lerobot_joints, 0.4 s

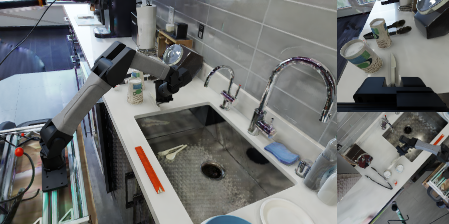R joints 17 138 110 -41 -50 -57, 457 249 27, -1 79 -61, 99 -7 -12, 7. Camera 92 -619 611, 36 75 -56, 92 -39 8
{"j1.pos": 16.8, "j2.pos": 138.4, "j3.pos": 109.6, "j4.pos": -41.5, "j5.pos": -49.8, "j6.pos": -56.6, "grip.pos": 9}

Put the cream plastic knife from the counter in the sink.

{"j1.pos": 16.5, "j2.pos": 135.1, "j3.pos": 110.0, "j4.pos": -39.7, "j5.pos": -49.5, "j6.pos": -56.8, "grip.pos": 0}
